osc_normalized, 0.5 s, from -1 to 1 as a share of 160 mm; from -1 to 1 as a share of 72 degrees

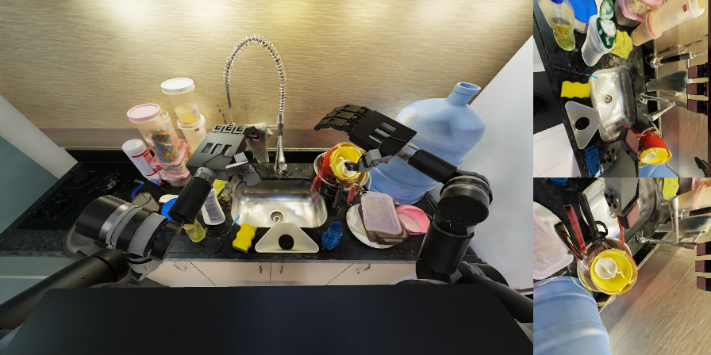R 589 -290 313, 11 83 -55, 99 -12 2, 117, tips -37 85 166, 70 211 227, 66 238 202, 65 257 170. L 496 54 330, 30 -91 -28, -86 -39 32, 117, tips -33 -92 164, 54 -218 212, 49 -244 186, 46 -262 153. Base. Camera 110 2 724, 67 -1 -75, -1 -100 0

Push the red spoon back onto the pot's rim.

[0.000, 0.000, 0.000, 0.000, 0.000, 0.000, -1.00, 0.000, 0.000, 0.000, 0.000, 0.000, 0.000, 0.000, 0.000, 0.000, 0.000, 0.000, 0.000, 0.000, 0.000, 0.000, 0.000, 0.000, 0.000, -0.92, 0.000, 0.000, 0.000, 0.000, 0.000, 0.000, 0.000, 0.000, 0.000, 0.000, 0.000, 0.000, 0.156, 0.001, -0.001]
